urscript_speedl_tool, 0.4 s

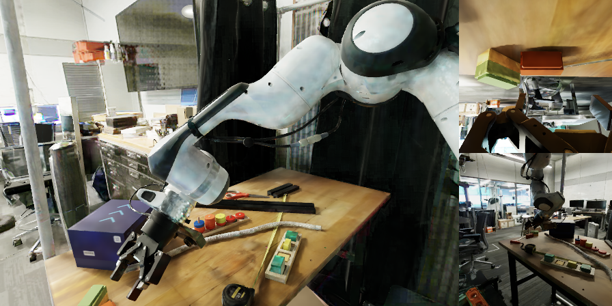R -243 390 420, -49 66 -56, 73 -4 -68, 76. Camera 471, -1 25 97, 100 5 0

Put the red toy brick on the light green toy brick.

speedl(in_tool([0.024, 0.003, 0.019, 0.00, -0.01, 0.00]), a=5)
rq_move(13)
